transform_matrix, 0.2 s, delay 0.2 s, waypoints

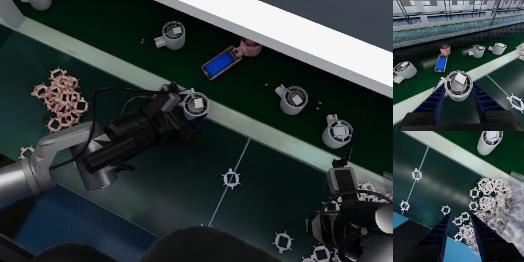R 305 -181 117, 22 13 -97, 50 -87 0, 49. L 431 173 85, 83 -41 -39, -44 -90 0, 61. Camera 133 24 839, 30 15 -94, 45 -90 0
right matrix: 0.839 0.498 0.219 0.305 0.482 -0.867 0.126 -0.181 0.252 0.000 -0.968 0.117; gripper: 0.049
left matrix: 0.349 -0.443 0.826 0.431 -0.168 -0.897 -0.410 0.173 0.922 0.005 -0.388 0.085; gripper: 0.061

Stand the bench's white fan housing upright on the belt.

right matrix: 0.839 0.498 0.218 0.305 0.482 -0.867 0.126 -0.181 0.252 0.000 -0.968 0.117; gripper: 0.050
left matrix: 0.344 -0.440 0.830 0.444 -0.166 -0.898 -0.407 0.168 0.924 0.003 -0.382 0.085; gripper: 0.051
